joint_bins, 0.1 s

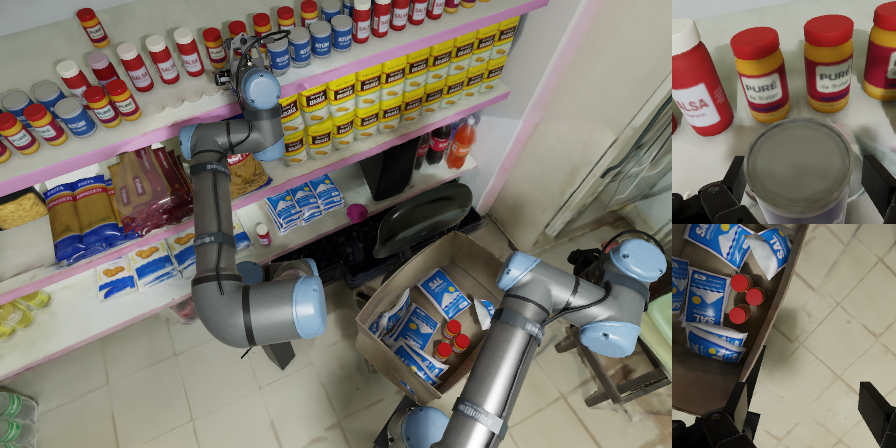R joints -82 -70 -100 -100 90 -8, 353 -386 722, 0 0 -100, 27 -96 0, 76. L joints -42 -59 -110 -41 103 0, 350 585 917, 40 78 -49, 85 -51 -13, 79. Camera -184 -175 1634, 40 32 -86, 63 -78 0

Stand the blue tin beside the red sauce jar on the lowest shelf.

128 128 128 128 128 128 221 128 129 118 149 128 124 231
